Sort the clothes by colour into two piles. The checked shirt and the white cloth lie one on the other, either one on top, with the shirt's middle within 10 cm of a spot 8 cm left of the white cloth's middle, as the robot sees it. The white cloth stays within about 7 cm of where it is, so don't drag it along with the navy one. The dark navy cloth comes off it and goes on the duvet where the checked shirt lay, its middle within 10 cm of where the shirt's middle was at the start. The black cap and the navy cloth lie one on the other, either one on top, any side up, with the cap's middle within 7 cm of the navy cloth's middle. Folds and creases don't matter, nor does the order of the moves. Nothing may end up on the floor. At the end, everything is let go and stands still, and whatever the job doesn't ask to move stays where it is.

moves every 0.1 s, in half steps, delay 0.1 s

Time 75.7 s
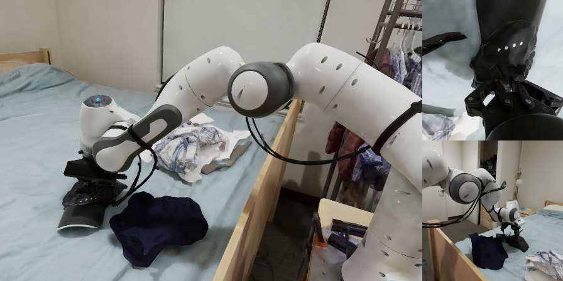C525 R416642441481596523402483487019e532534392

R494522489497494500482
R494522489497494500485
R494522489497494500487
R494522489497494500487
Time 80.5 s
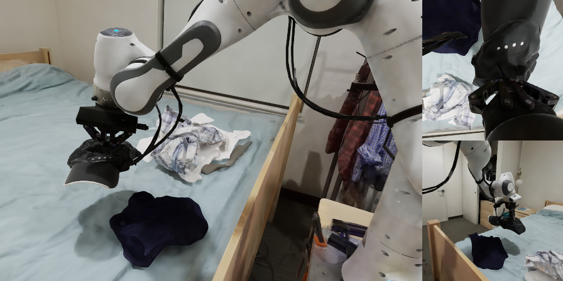C525 R433599430480596521403484484011e550490384

R496502501
R496502501
R496502501
R496502501
R494502503
R517502489500500497490
R540500475
R564498462503500494490
R585490452503502494490
R596484446504502493490
R576480458504504499490
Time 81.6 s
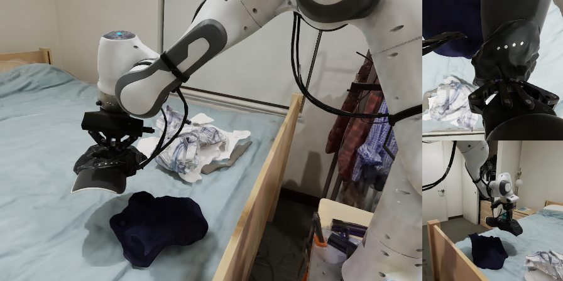C525 R441601425485597520402488483011e553487382

R579480458504504499490
R583484456504506499490
R592486450506506497490
R574486460506506500490
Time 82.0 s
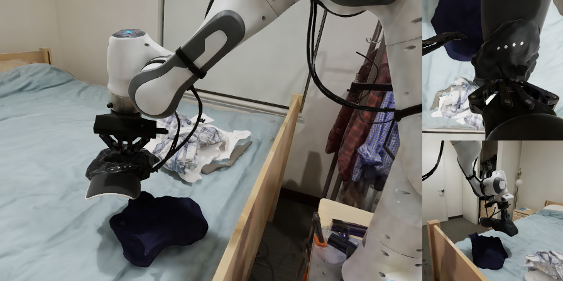C525 R452600419489597520402492483011e559480378

R575484459506504500490
R579484458506504500490
R589486453507504499490
R571488463507504501490
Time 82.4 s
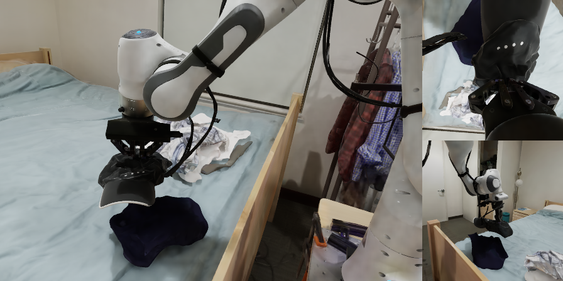C525 R462599413492598521402496483011e565475374

R571500463507504501490
R569514465507504501490
R561532470507504501490
R548544477507504504490
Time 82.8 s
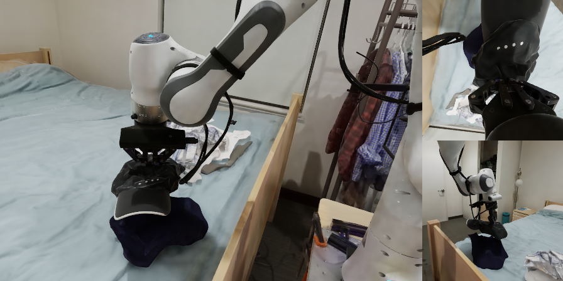C525 R471602407495598521401499483011e569472371

R530552487506504506490
R516558496504504507490
R504544501504504507490
R497544503504504507490
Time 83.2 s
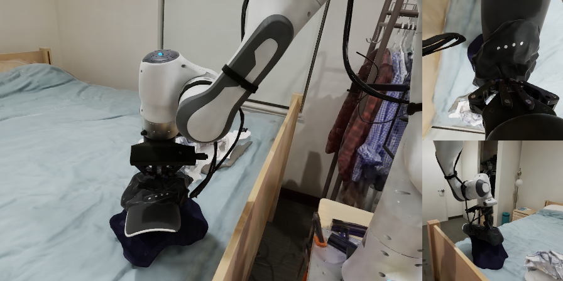C525 R476609405495597522401499483011e568473371

R494542503503504506490
R493542501503504506490
R493534501503502506490
R492528503504502507490
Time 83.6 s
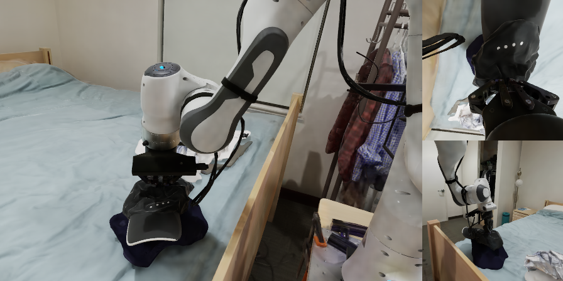C525 R476615405496597522401499484011e565475372

R489524503504502507490
R489522503504502507490
R489522503503502506490
R489522503503504506490
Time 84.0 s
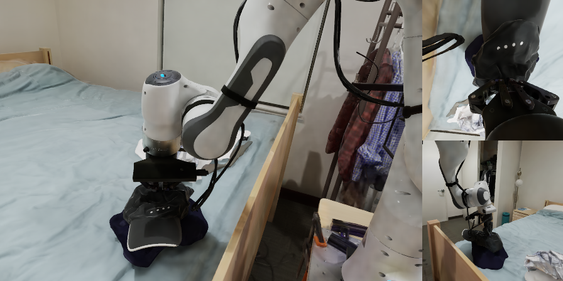C525 R476618405495597522401499483011e563476373

R489524503503504506490
R487518504504502507490
R484512504504502507490
R486508506503502506490
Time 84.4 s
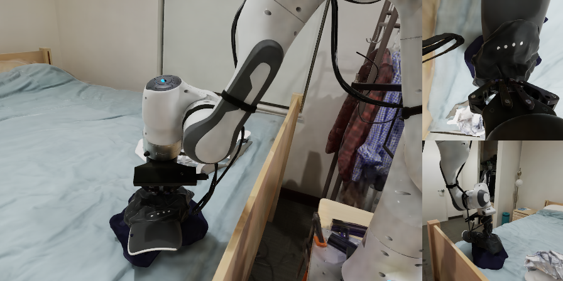C525 R477620405495597522401499484011e562477374

R487508504503502506490
R487508504503502506490
R487508504503502506490
R490508504
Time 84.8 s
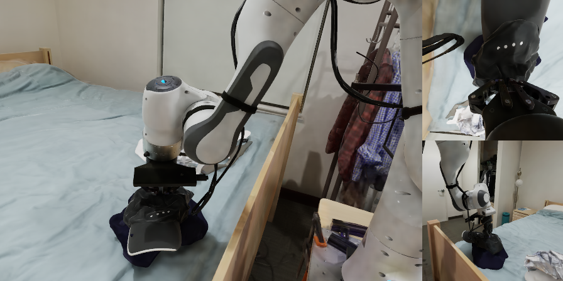C525 R476620405494597523401498484011e562477374

R492506503
R494504503
R496502501
R497502500
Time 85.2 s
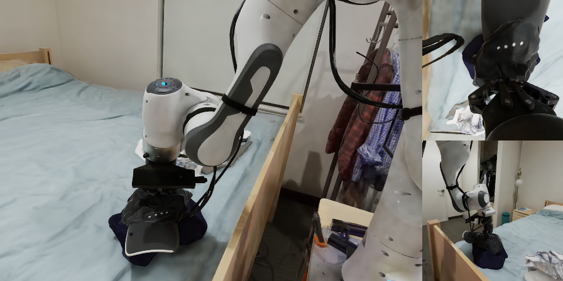C525 R475620406493597524401497485011e561477374

hold
hold
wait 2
R500500500500500500534
R500500500500500500534
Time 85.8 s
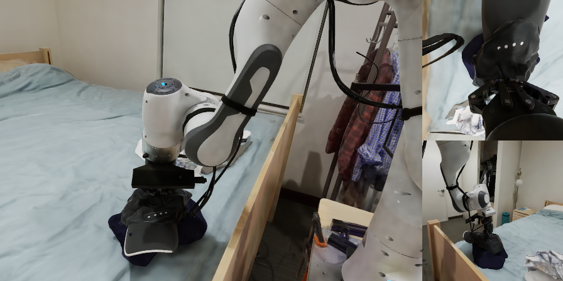C525 R475621406493597524401496485012e561478374

R500500500500500500533
R506500500501502499522
R508500500500502497513
R511498500
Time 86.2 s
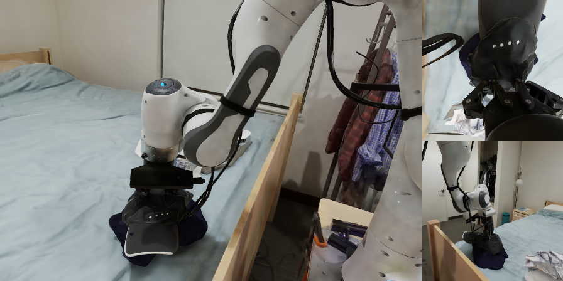C525 R474621406492597524401495485045e560478374

R511498500
R511498500
R511498500
R510498499
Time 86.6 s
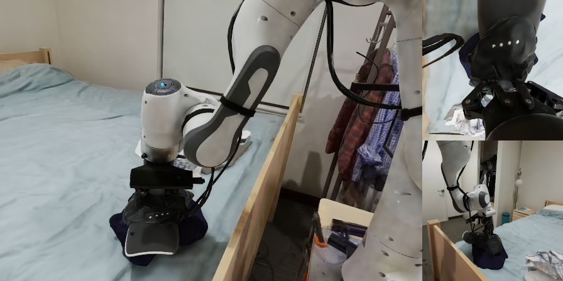C525 R474621406492597524401496485044e560478374

R510498499
R508498500
R507498499
R508472492500500500507
R508448486500500500507
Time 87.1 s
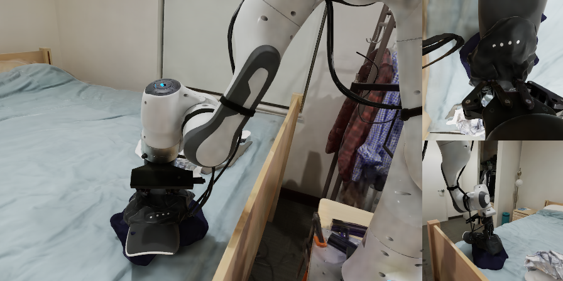C525 R475621406493597524401497486046e561477373

R513406473500498500518
R513372462500496500513
R525350452500494503520
R540344446501494504510
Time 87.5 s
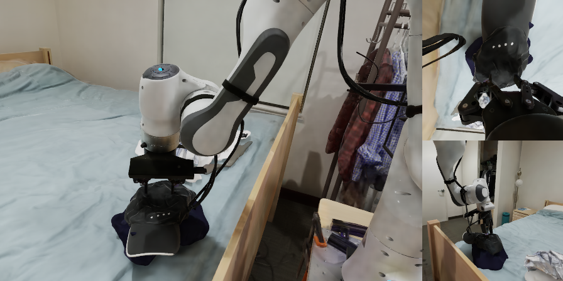C525 R476608402496597524401499488065e570472368

R564354442501492504515
R582366441501492504506
R592378439501492504511
R595384436501494504505
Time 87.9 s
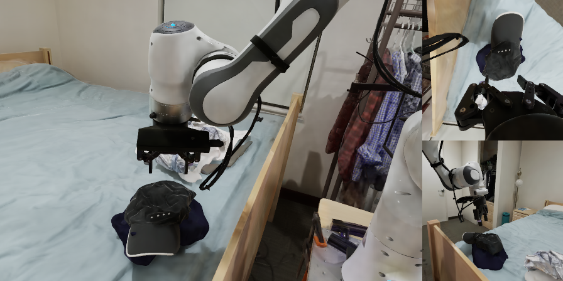C525 R486589394496597523401499488082e588465358

R581400445503494506507
R565414452501492507500
R538442470501492507500
R517464483501492507500
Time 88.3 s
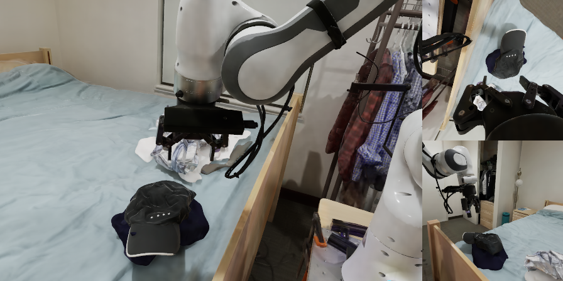C525 R498577386496597524401499488089e605463349

R500482494500494506500
R492490497501494504500
R486492497500494503500
R484490499500494503500
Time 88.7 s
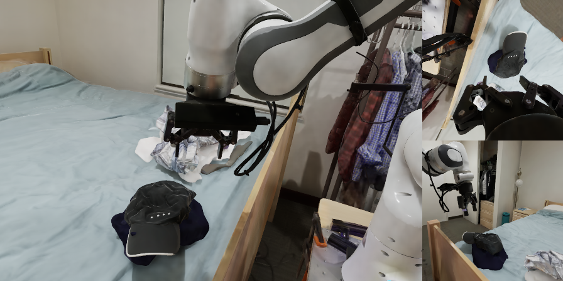C525 R500575386495597524401499487089e610463347

R483490497500494506500
R484490499500496506500
R484492499
R490494499
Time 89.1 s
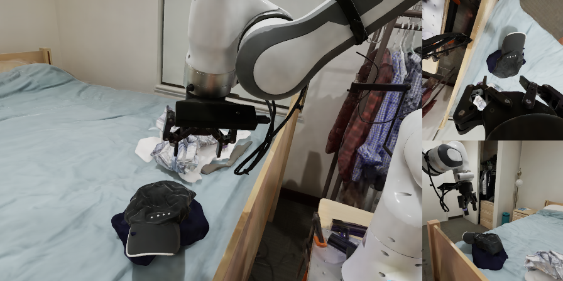C525 R499575385494597524401497485089e610463347

R493498501
hold
hold
hold
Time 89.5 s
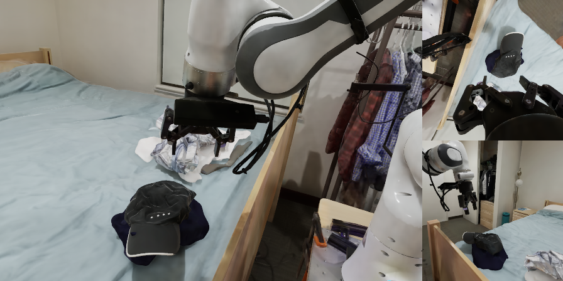C525 R498574385492597524401496485089e610463346

hold
hold
hold
hold
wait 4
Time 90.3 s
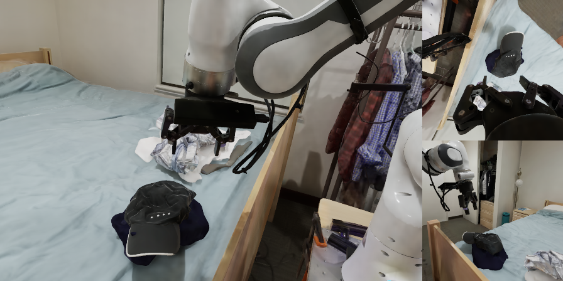C525 R498574386493597524401496485089e610463346

hold
hold
hold
hold
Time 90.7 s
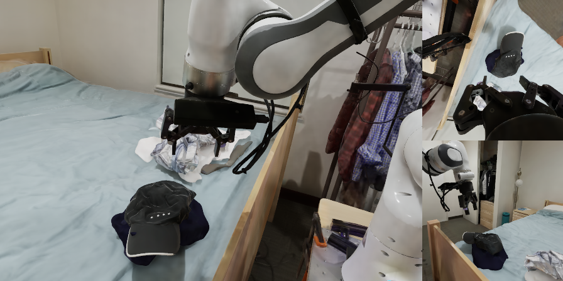C525 R498574386493597524401496485089e610463346

hold
hold
hold
hold
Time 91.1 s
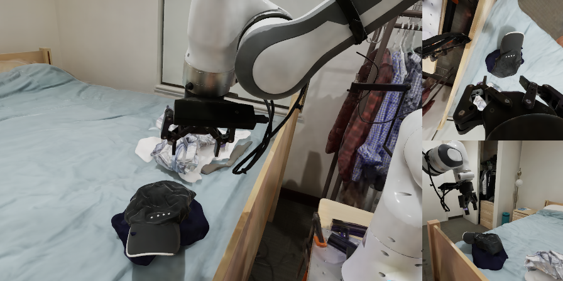C525 R498574386493597524401496485089e610463347

done
